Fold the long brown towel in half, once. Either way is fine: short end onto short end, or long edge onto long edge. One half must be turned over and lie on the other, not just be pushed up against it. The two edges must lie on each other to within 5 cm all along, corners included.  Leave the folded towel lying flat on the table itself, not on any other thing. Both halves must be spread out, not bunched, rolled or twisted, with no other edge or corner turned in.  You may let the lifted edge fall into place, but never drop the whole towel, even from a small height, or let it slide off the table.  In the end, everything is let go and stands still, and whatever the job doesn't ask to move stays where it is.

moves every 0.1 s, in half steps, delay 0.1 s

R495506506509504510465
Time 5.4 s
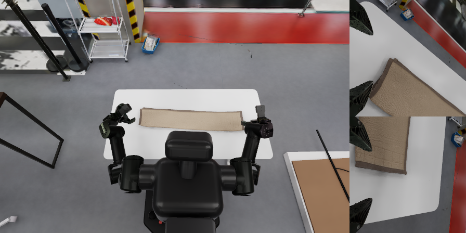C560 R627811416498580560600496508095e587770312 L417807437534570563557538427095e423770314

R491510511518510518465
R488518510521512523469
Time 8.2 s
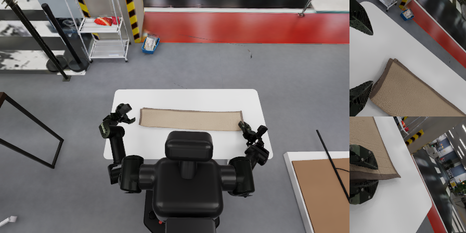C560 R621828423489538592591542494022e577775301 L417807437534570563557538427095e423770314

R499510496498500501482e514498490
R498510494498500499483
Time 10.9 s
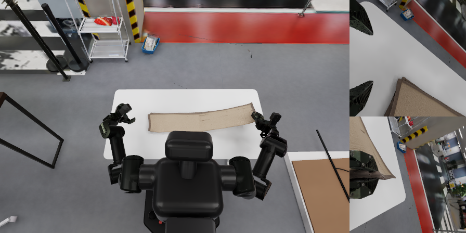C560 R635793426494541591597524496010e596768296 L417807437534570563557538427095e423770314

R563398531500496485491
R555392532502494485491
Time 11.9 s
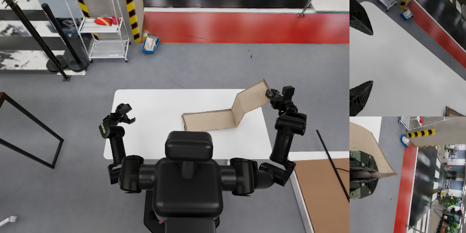C560 R640746437497541591599489508010e616751309 L417807437534570563557538427095e423770314

R449502496501498489491
R448506494501498489491
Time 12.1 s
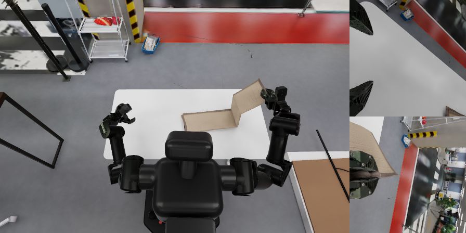C560 R633746437497540592598484510010e614753308 L417807437534570563557538427095e423770314

R439512491500498487491
R422514492502494485491
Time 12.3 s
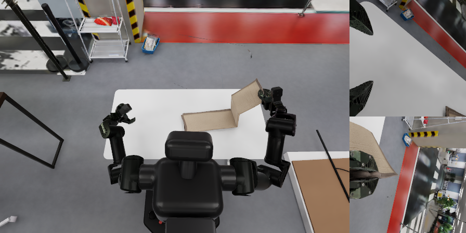C560 R628746436499540592598480510010e613755307 L417807437534570563557538427095e423770314

R448512494501496489491
R450516492501498489491
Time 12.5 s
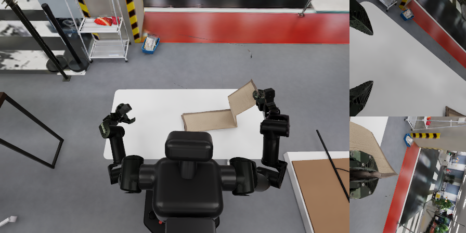C560 R621747436499539592596475511010e611757306 L417807437534570563557538427095e423770314

R443520490502498487491
R425530487502496485491
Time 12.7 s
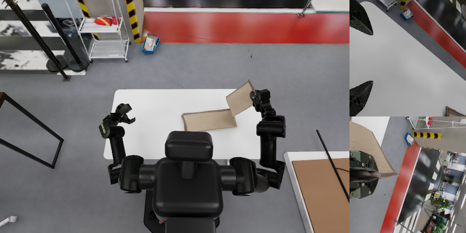C560 R616748435501538593595471511010e610758304 L417807437534570563557538427095e423770314

R451524489499498490491
R449522490501498489491
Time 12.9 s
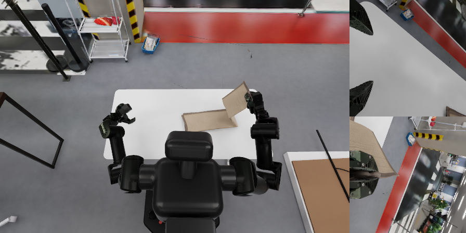C560 R609750434501537593593466512010e608760302 L417807437534570563557538427095e423770314

R445520489504498484491
R426530484501496483491
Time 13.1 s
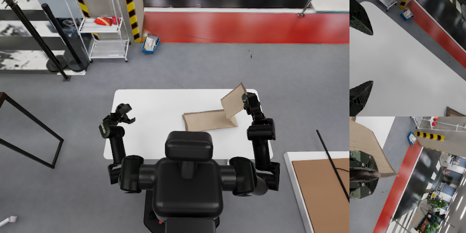C560 R605751433503536593592462512010e607761301 L417807437534570563557538427095e423770314

R450522488500498487491
R449522488500496487491
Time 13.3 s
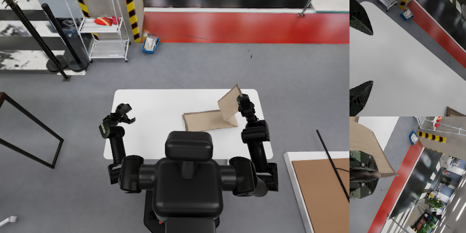C560 R598753432504535594589456513010e606762299 L417807437534570563557538427095e423770314

R444526487503498482491
R430532483504496478491e485512484
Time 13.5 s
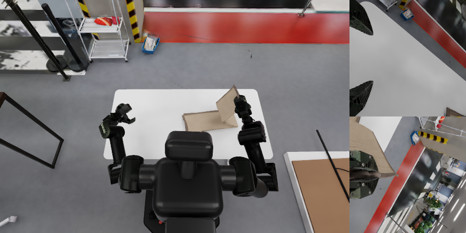C560 R594755431505534594587452513010e605762298 L417807437534570563557538427095e423770314

R449526488502496485491e486510489
R449528488502498485491
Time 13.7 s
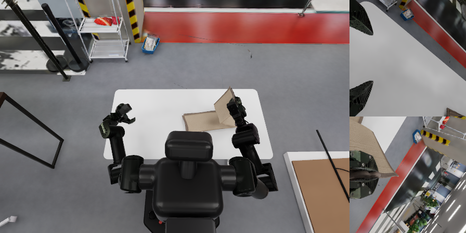C560 R587758429506532594583445513010e604763297 L417807437534570563557538427095e423770314

R445528485504500480491
R430538481503496476491
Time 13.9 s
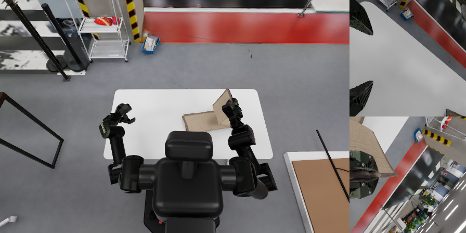C560 R583760428509530595579440512010e604764296 L417807437534570563557538427095e423770314

R455528488502496485491
R455526488501498483491
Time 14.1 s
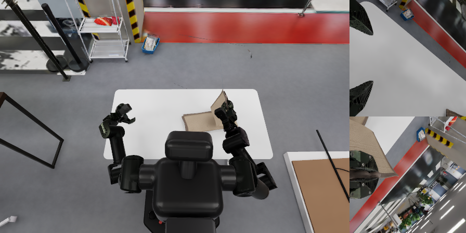C560 R576763427509528596574434512010e604764296 L417807437534570563557538427095e423770314

R452528487505500474491
R440536487503498474491
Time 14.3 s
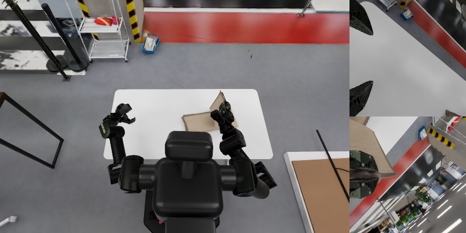C560 R573765426512526596569429511010e603764297 L417807437534570563557538427095e423770314

R442532486504498472491
R435526486507498467491
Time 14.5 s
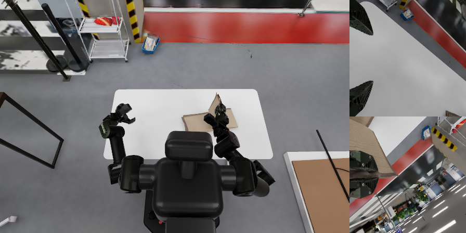C560 R567768424514523596562422510010e603764299 L417807437534570563557538427095e423770314

R452520491505498475491
R448518493505498475491e468514526
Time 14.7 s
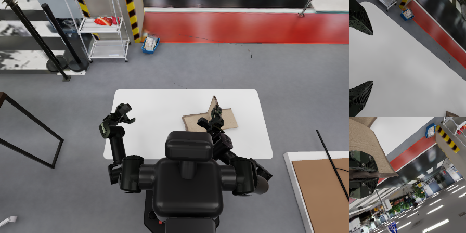C560 R561771422515519597553416508010e601765302 L417807437534570563557538427095e423770314

R443518490509502466491e456518534
R449520490504500478491
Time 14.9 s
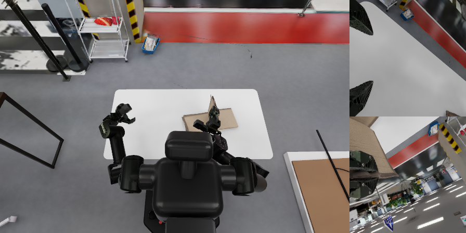C560 R557772422518515597545411506010e598766305 L417807437534570563557538427095e423770314

R450516492506498477491
R447514489509500466491
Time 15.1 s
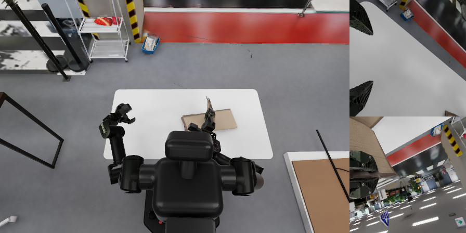C560 R552774420519512598537407504010e594767308 L417807437534570563557538427095e423770314

R429528486507498460491
R428522488510498462491e433518528
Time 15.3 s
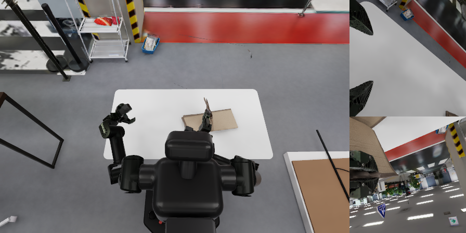C560 R546776419520507598525403502010e590768312 L417807437534570563557538427095e423770314

R430526489510498462491e423526502
R433534484509500460491
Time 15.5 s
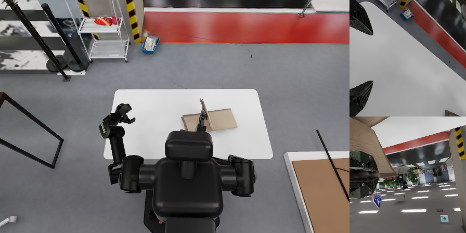C560 R539778418520501598511401498010e584770314 L417807437534570563557538427095e423770314

R450536486506498471540
R466530491502496485540
